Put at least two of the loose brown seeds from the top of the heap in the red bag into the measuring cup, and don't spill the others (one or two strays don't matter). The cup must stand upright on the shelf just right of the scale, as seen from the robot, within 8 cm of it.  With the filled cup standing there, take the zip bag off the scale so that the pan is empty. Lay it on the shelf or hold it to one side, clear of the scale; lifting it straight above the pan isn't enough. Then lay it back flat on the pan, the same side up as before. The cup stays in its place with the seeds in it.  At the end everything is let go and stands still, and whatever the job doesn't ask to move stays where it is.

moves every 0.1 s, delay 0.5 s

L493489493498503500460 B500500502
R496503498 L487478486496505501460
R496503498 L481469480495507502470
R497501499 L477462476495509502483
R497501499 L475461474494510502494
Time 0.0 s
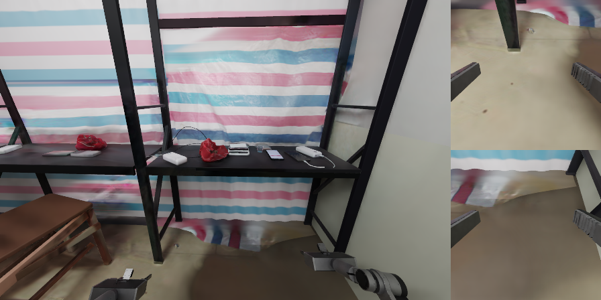C519 R606677389504563577600498497092e606641259 L404693373499565576600503498092e396644243 E500519

R497502499 L476461474493510502500
R498502499 L476461474493510502500
L474461474494510503500
L475461474494509502500
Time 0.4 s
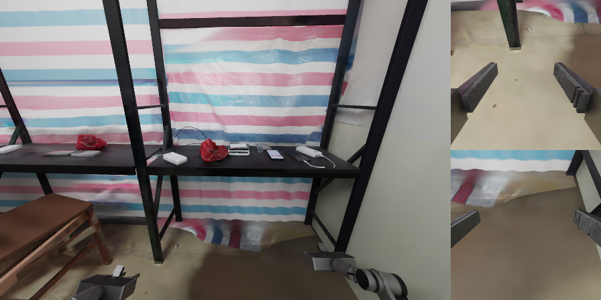C519 R606677389504563577600497497092e606641259 L398681367505569572599503490056e384640243 E500519

L476461473493509502500
L476461473493510503500
L475460474493510502500
L477459475493509502500
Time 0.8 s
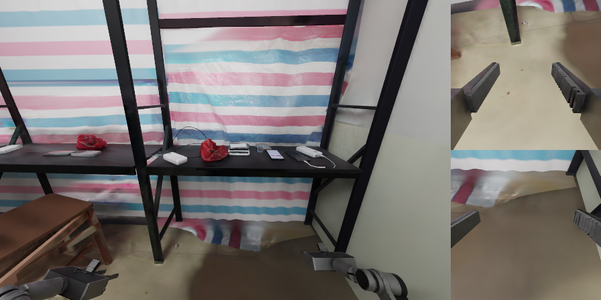C519 R606677389504563577600497497092e606641259 L387663357514575564597504474053e359627242 E500519

L477459475493509502500
L480458475493509502500
L482456476493509503500
L484453478493509504500
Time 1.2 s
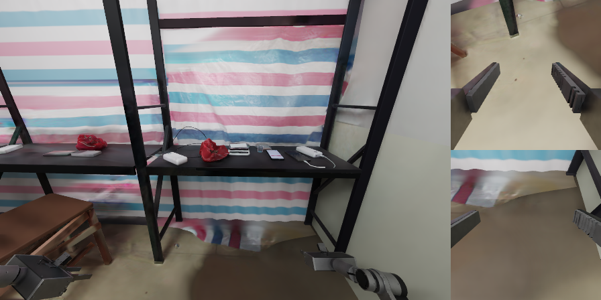C519 R606677389504563577600497497092e606641259 L376645346520581555591504460052e343610242 E500519

L488451479493509505500
L491450480493509506500
L493450481493508506500
L497449483492508506500
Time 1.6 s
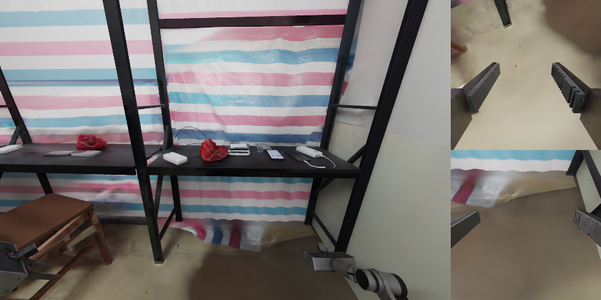C519 R606677389504563577600497497092e606641259 L367627335525587543585502447052e336597245 E500519

L499448484492508507500
L502447485493507508500
L505447487493506508500
L506448487492506508500
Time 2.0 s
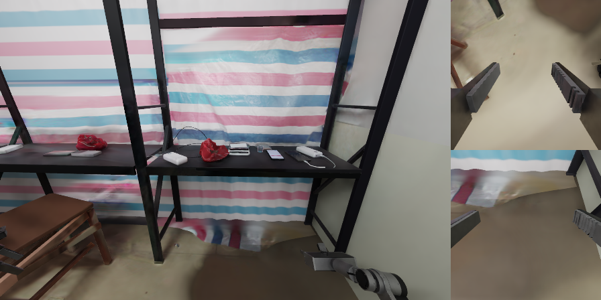C519 R606677389504563577600497497092e606641259 L362605326523592531576502435052e331577251 E500519

L506448487492507509500
L507450487492507509500
L507451488492506508500
L505462490494504506500
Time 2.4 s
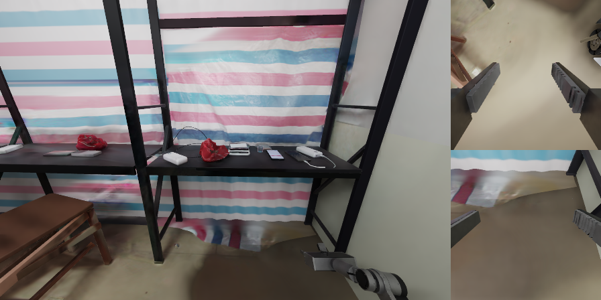C519 R606677389504563577600497497092e606641259 L363583319517597518567502426052e332545252 E500519

L503472493495503505500
L501486496497501503500
L500497499
hold
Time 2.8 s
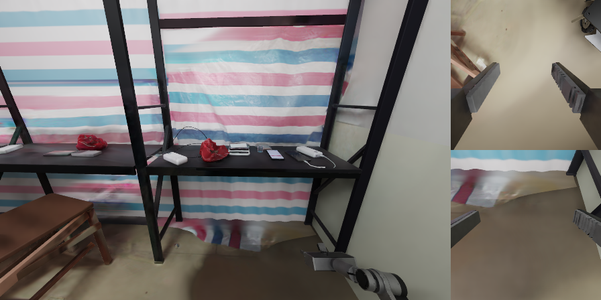C519 R606677389504563577600497497092e606641259 L366560314506600506558501419052e344516252 E500519

hold
hold
hold
R482505491498497500500e495502496
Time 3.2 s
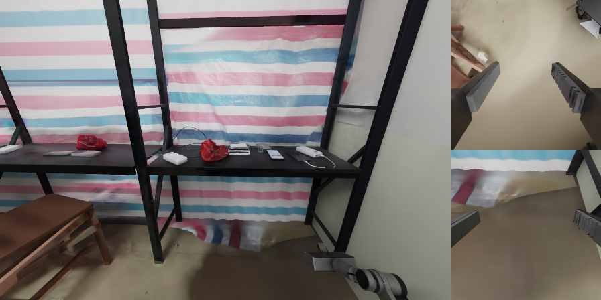C519 R606677389504563577600497497092e605641259 L368549312501600501555501416052e353506254 E500519

R438517465492490498500e481506483
R394523433487483497500e465509470
R376516410485480498500e456507460
R383502403486482499500e455503458
R408490414490486500500e461499463
R445488445495492501500e475497475
R481495480498497501500e490499491
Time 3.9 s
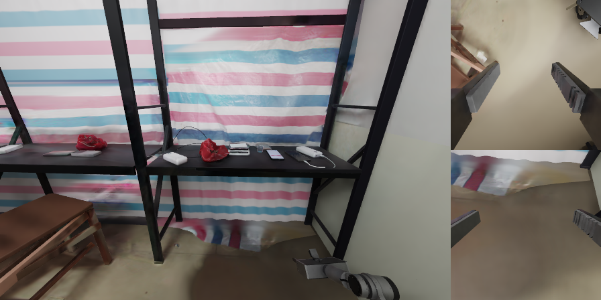C519 R580683374495571570599496512092e598643252 L367550312501600501555500416052e353506254 E500519

R497500496
hold
hold
hold
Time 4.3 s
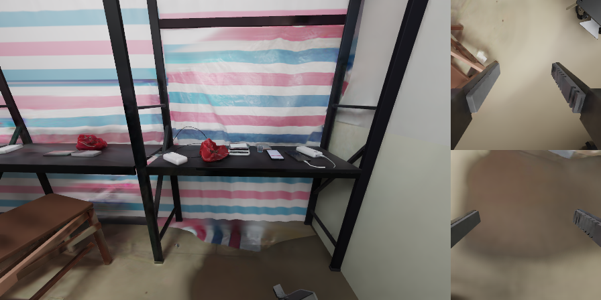C519 R540681340481581555594499533092e583644239 L367550312501600501555500416052e353506255 E500519

E665535
E665535
E618513
E549501
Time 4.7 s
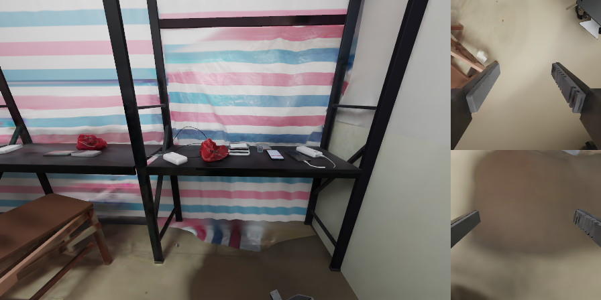C519 R540681339481581555594499534092e581644237 L367550312501600501555500416052e353506255 E506521

E510500
hold
hold
B505499495
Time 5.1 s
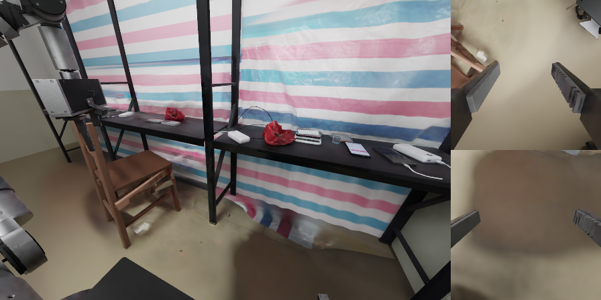C525 R575680313504581558600499495092e574642202 L405548354501600500519500402052e370505306 E526526

B510498491
B514497487
B517497486
B518497485
B518497485
B518496485
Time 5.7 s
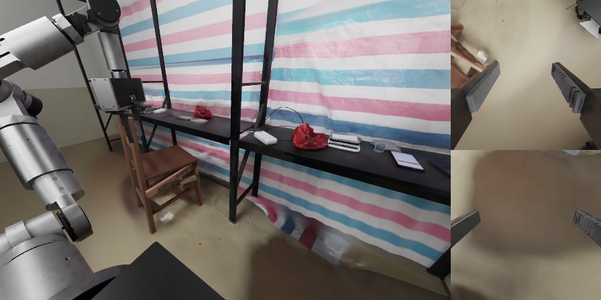C526 R586678300514581556597499477092e566640191 L427546371501600500501500400052e384503331 E533526

B518496485
B518496485
B518496485
B518496485
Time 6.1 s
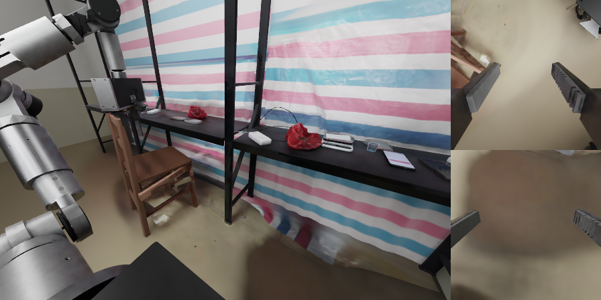C525 R588677298514581556597499477092e567640189 L429545369501600500500500400052e386502329 E533526

B518496485
B518497485
B518497485
B518497485
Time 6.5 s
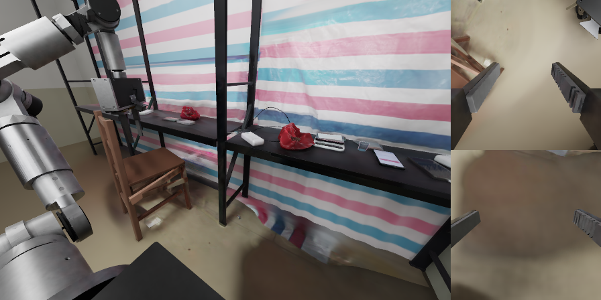C525 R588678300514581556597499478092e569640191 L429546370501600500501500400052e386503329 E533526

B518496485
B518496485
B518496485
B518496485
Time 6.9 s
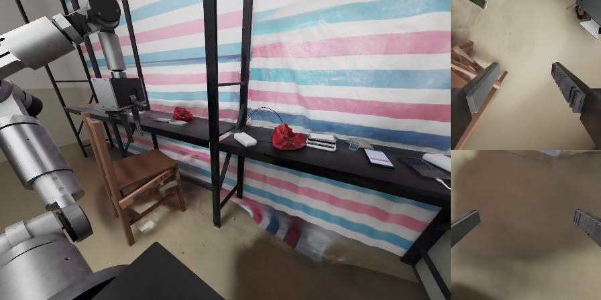C526 R592680298514581556597499477092e571642190 L433548370501600500501500400052e390505329 E533526

B518497485
B518497485
B518497485
B518496485
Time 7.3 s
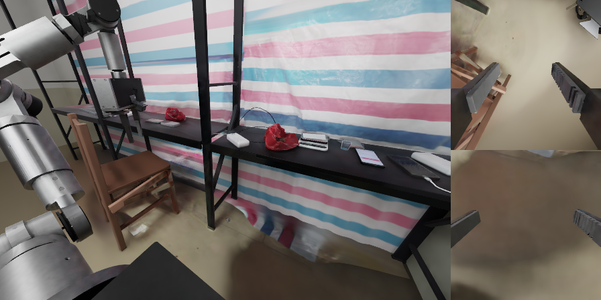C526 R586679297514581556597499477092e565641189 L427547368501600500500500400052e383504328 E533526

B518496485
B518496485
B518496485
B518497485
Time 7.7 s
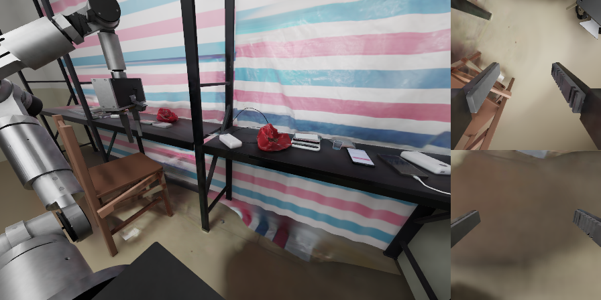C524 R588676298515581556597499475092e566639191 L430544372501600500499500400052e386501332 E533526

B518497485
B519497485
B519496485
B519496485
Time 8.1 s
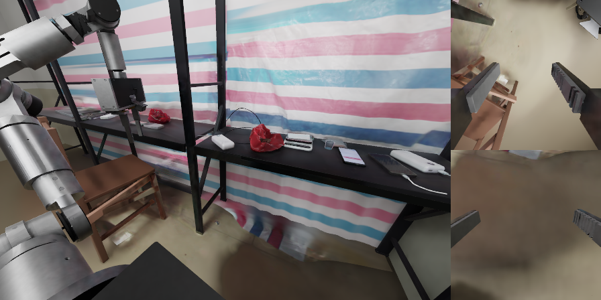C526 R585683296515581556597499476092e563646188 L426551370501600500499500400052e383508329 E533526

B518496485
B518496485
B518497485
B518497485
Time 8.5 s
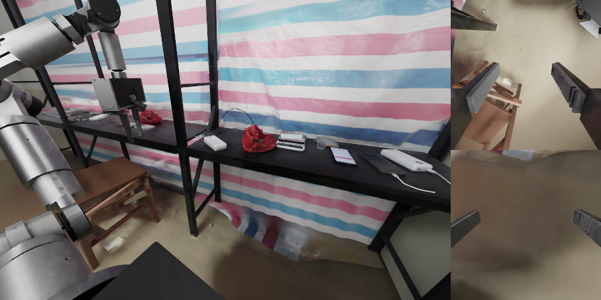C525 R585679300514581556597499477092e564642192 L426548372501600500500500400052e383504331 E533526

B518497485
B518496485
B518496485
B518496485
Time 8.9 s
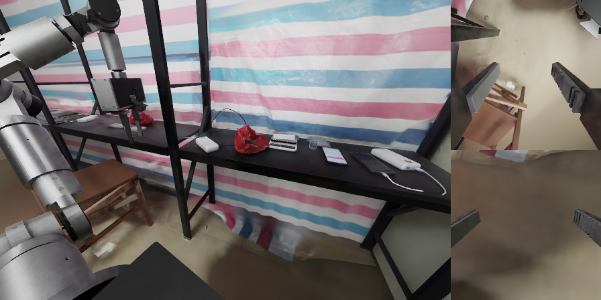C525 R585677298514581556597499477092e565639190 L426545369501600500501500400052e383502329 E533526

B518497485
B518497485
B518497485
B518496485
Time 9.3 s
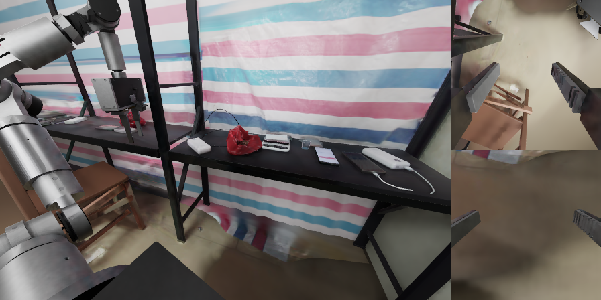C525 R588675303514581556597499477092e568638195 L428544374501600500501500400052e385500333 E533526

B518496485
B519496485
B519497485
B519497485
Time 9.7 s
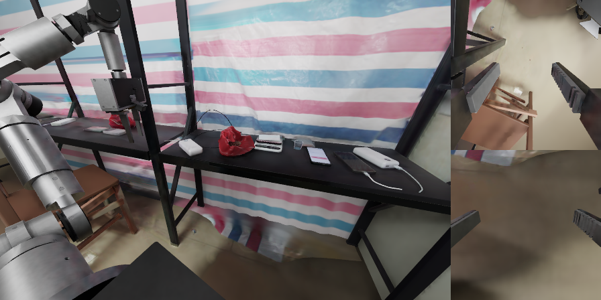C525 R590680302514581556597499477092e570643193 L430548373501600500501500400052e388505332 E533526

B518497485
B518496485
B518496485
B518496485
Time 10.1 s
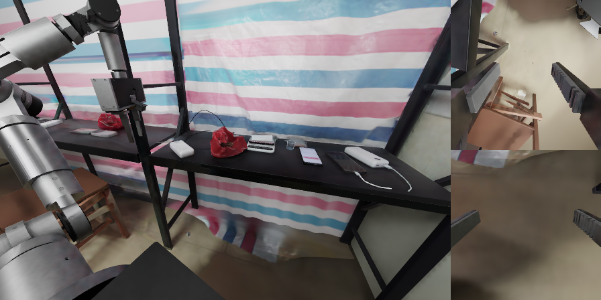C526 R591676298514581556597499478092e571639190 L431545369501600500501500400052e388501328 E533526

B518497485
B518497485
B518497485
B518497485
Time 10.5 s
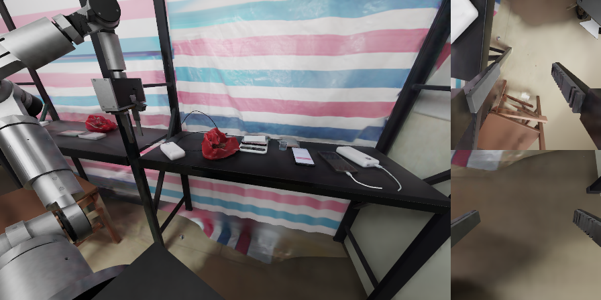C525 R587677299514581556597499476092e566639191 L428545371501600500500500400052e385502331 E533526

B519496485
B519496485
B519496485
B518497485
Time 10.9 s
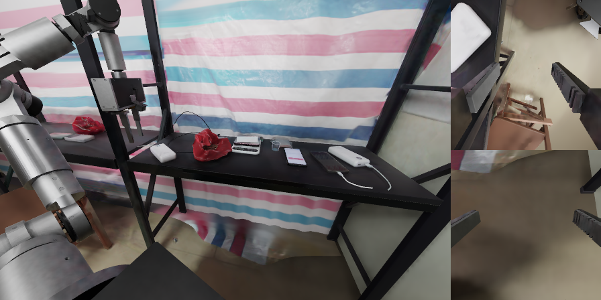C525 R586672300513581556598499478092e566635192 L426541370501600500502500400052e383497329 E533526

B518497485
B518497485
B518497485
B519496485
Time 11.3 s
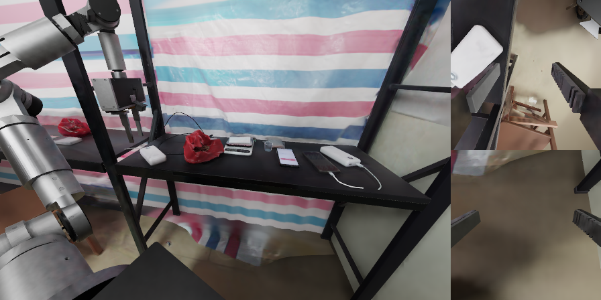C525 R586683302514581556597499477092e566645194 L426551373501600500501500400052e383508332 E533526

B518496485
B518496485
B518497485
B518497485
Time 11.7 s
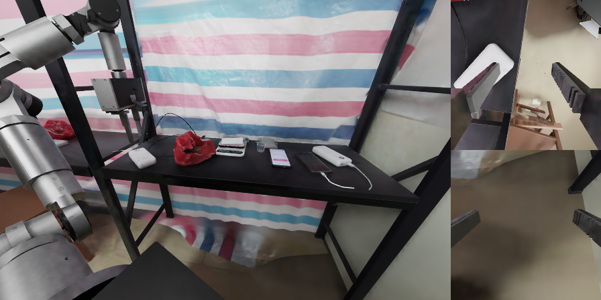C525 R580679300514581556597499477092e559641192 L421547372501600500500500400052e377504332 E533526

B519497485
B519497485
B519497485
B519497485
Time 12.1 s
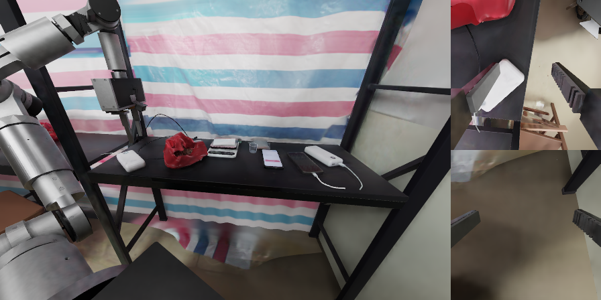C525 R586677299514581556597499476092e565640191 L427546372501600500500500400052e384502331 E533526

B518497485
B518496485
B518496485
B518496485
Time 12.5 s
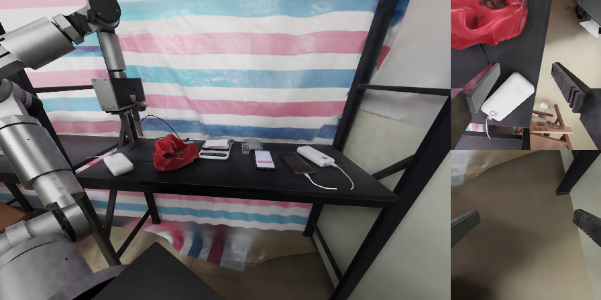C525 R585678299515581556597499476092e563640191 L426546372501600500500500400052e383503332 E533526

B518497485
B518497485
B518497485
B519497485
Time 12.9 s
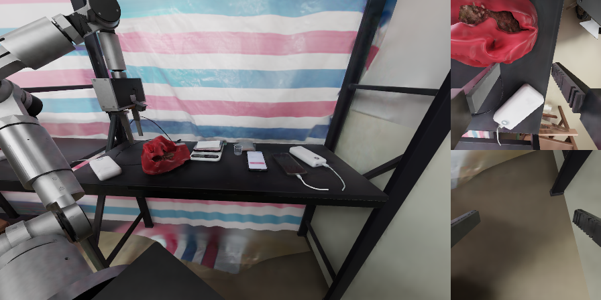C525 R591679299514581556597499476092e570641190 L432547371501600500500500400052e389504330 E533526

B519497485
B519497485
B519497485
B518497485
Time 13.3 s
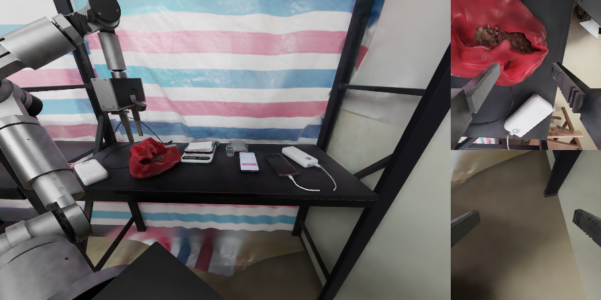C526 R586680298515581556597499476092e564642190 L427548372501600500499500400052e384505332 E533526

B518497485
B518497485
B518497485
B514497489
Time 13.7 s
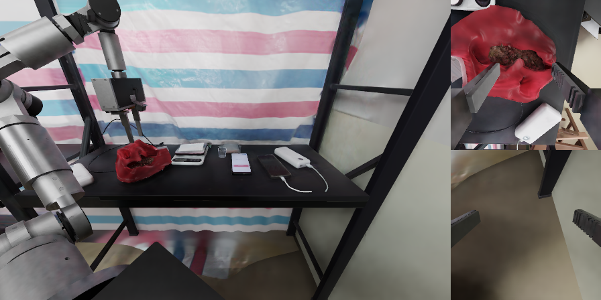C525 R584677296514581556597499477092e564640188 L424546366501600500501500400052e381502326 E533526

B509498494
hold
hold
hold
